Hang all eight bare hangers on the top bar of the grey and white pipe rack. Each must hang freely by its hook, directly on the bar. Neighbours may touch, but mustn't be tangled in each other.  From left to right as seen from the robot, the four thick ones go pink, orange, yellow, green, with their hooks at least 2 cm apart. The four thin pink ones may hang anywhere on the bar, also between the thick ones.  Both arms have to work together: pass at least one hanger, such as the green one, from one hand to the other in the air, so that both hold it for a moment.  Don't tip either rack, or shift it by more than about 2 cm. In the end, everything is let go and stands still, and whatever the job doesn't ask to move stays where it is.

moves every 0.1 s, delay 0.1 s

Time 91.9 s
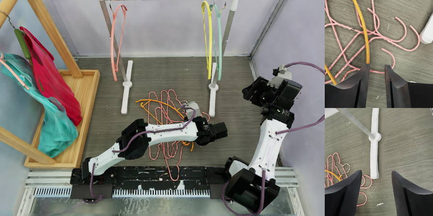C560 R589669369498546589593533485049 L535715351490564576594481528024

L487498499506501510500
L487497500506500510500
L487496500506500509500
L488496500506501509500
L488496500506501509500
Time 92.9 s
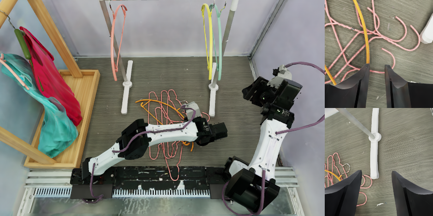C560 R589669369498546589593533485049 L535716351490564576594481528024

L487496500506501510500
L487496500506501509500
L488497500505501509500
L489498500504500508500
L489499501503500507500
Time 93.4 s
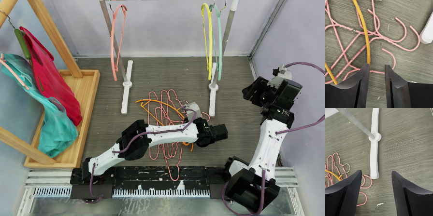C560 R589669369498546589593533485049 L535715350490562578595482527024

L490499502503500506500
L492499502503500505500
L492499502503500505500
L492499502503500505500
L492499502502500505500
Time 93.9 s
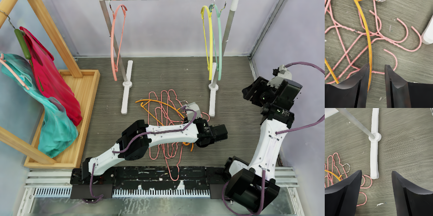C560 R589669369498546589593533485049 L534715350489561578595483527024

L492499502502500505500
L493500501502500505500
L493500501502500505500
L494500501502500504500
L494500500501500504500
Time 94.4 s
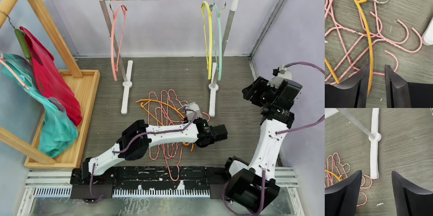C560 R589669369498546589593533485049 L534714350488560579595484527024

L494511500501500504500
L493519500501500504500
L492525500501500504500
L494521500501500504500
L498517501
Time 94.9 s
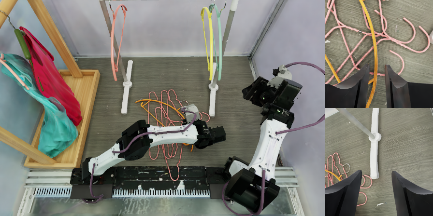C560 R589669369498546589593533485049 L532719350486560579595487527024

L500514502
L498514501
L497515501
L496515501
L497515501
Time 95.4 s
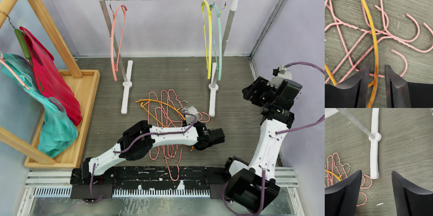C560 R589669369498546589593533485049 L532723350487560579595486527024

L496514501
L496513501
L496510501
L496508501
L496506501
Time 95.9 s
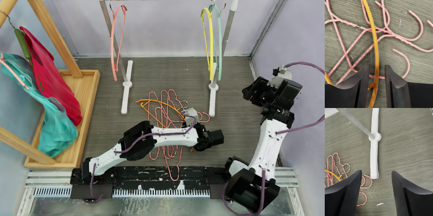C560 R589669369498546589593533485049 L533726350487560579595486527024

L495505501502500503500
L495505501502500503500
L494505501501500503500
L495505501501500503500
L495505500501500503500
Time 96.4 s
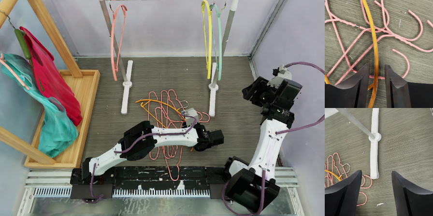C560 R589669369498546589593533485049 L533726350487560579595485527024

L495504501501500503500
L495504501501500503500
L495504501501500503500
L495504500501500503500
L495504501501500503500
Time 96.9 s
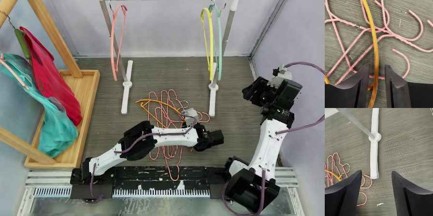C560 R589669369498546589593533485049 L533726350487560579595485527024

L495504501501500503500
L495504500501500503500
L495504500
L495504500
L495504500
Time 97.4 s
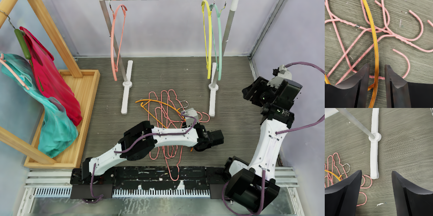C560 R589669369498546589593533485049 L533726350487560579595486527024

L495503501
L496503500
L497502500
L497502500
L498502500
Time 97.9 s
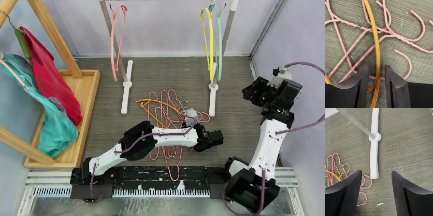C560 R589669369498546589593533485049 L532727350487560579595486527024

L498502500
L498502500
hold
hold
hold
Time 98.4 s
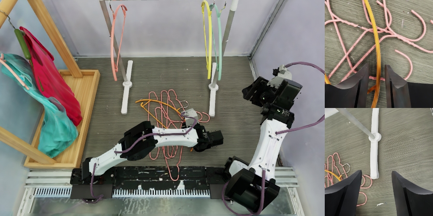C560 R589669369498546589593533485049 L532727350486559579595487527024

hold
hold
hold
hold
hold
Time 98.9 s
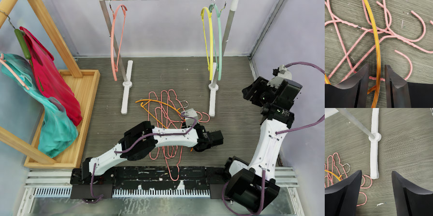C560 R589669369498546589593533485049 L532727351486559580595487527024

hold
hold
hold
hold
hold
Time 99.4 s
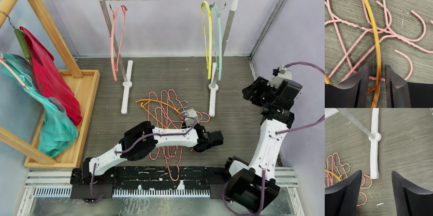C560 R589669369498546589593533485049 L532727350486559580596487526024

hold
hold
hold
L500500500500500500476
L500500500500500500476
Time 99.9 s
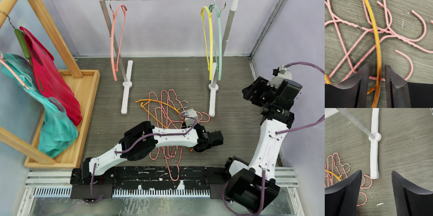C560 R589669369498546589593533485049 L532727350486559580596487526020

L500500500500500500485
hold
hold
hold
L500493500
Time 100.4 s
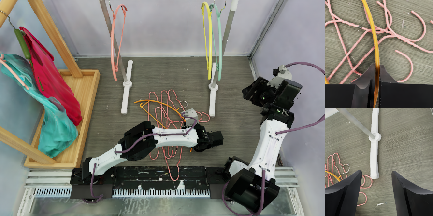C560 R589669369498546589593533485049 L532727350486559580596487526006

L501486500499500499496
L501474500
L502461500
L504444501501501493496
L504431502503502489496
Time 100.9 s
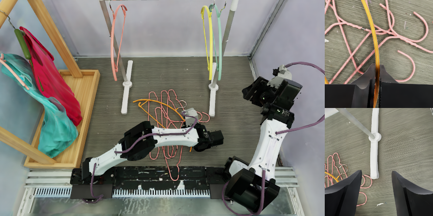C560 R589669369498546589593533485049 L531725350484559579596490527006

L500424502505504484496
L499418502507506480496
L499425503508506479496
L505435504509506478496
L510454505508505483496
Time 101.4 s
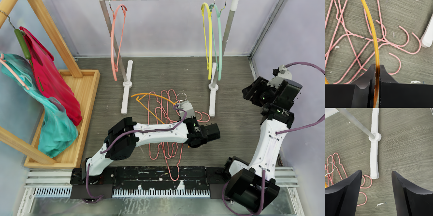C560 R589669369498546589593533485049 L528706350495557582595477523006

L510469505506504488496
L510476504504502492496
L508477504504502493496
L506477503503501494496
L506477503503501494496
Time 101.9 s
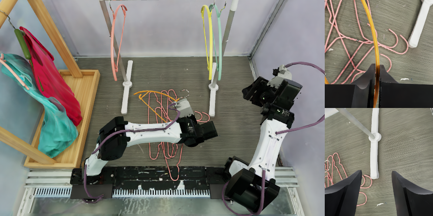C560 R589669369498546589593533485049 L529702350501555583593469519006

L505477503503501494496
L505478503503501494496
L505478503503501494496
L505477503503501494496
L505478503503501494496
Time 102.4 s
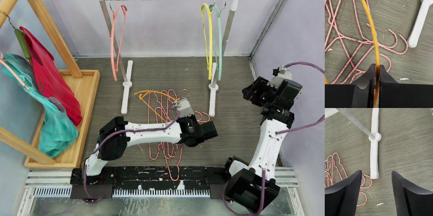C560 R589669369498546589593533485049 L529702350501555583593469519006

L505478503503501494496
L505478503503501494496
L505478503503501494496
L504478503503501494496
L504478503503501495496
L502481502502500495496
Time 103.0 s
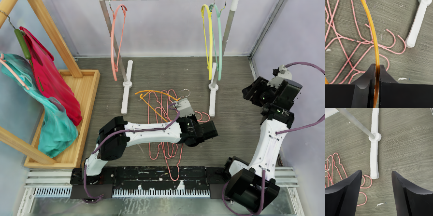C560 R589669369498546589593533485049 L530701350503554584593468518006

L501485502502500497496
L501489502502500497496
L501489502502500497496
L501489501502500497496
L501489501
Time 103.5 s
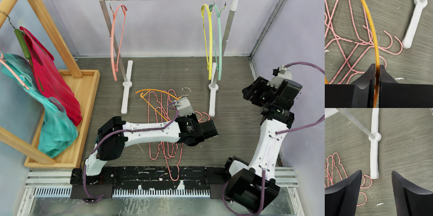C560 R589669369498546589593533485049 L530699351503554584592466518006

L500489501
L500489501
L500489501
L499483501
L498476501
L497463502503502494495
L496453502505503490495
L497445503507505484495
L498445504509507479495
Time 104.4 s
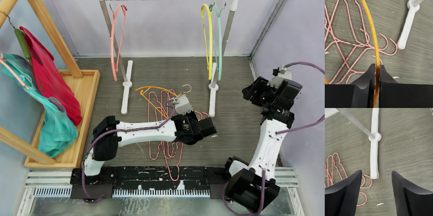C560 R589669369498546589593533485049 L529691351508551585591461515006

L501449505511508477495
L506453507512508475495
L511453507512509473495
L513452507512509472495
L514449507512510471495
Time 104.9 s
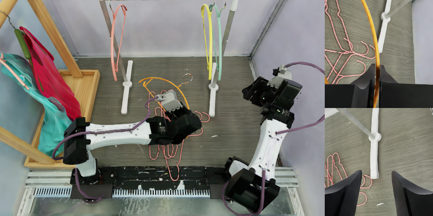C560 R589669369498546589593533485049 L526676350525536590580440502006

L514446506512512470495
L515444505512513469495
L515444504512514469495
L516442503513515469495
L516441502514516469495
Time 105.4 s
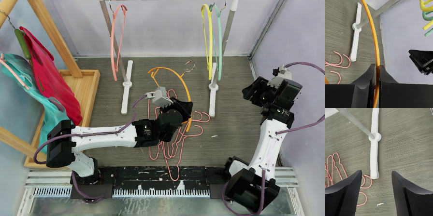C560 R589669369498546589593533485049 L526662353539515591560421487006

L516439501515517470495
L515437500516517469495
L514434501516517469495
L514433501517518469495
L515433505518518471495
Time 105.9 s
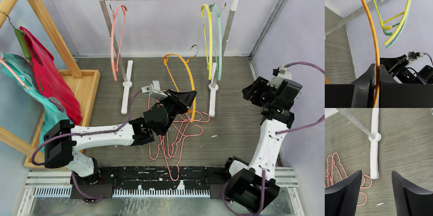C560 R589669369498546589593533485049 L527647356548490587532410472006

L517436507518519472495
L520435514518519473495
L521426519519520472495
L517426521517519475495
L512433520515517480495
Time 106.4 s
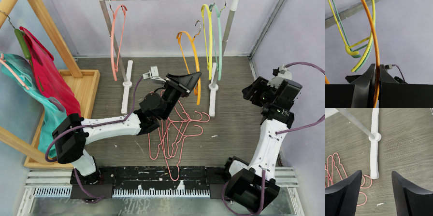C560 R589669369498546589593533485049 L530633364550468580508409459006

L510450513512515487495
L510463508510514491495
L512476502508513495495
L513484500507512497495
L512488498506511498495
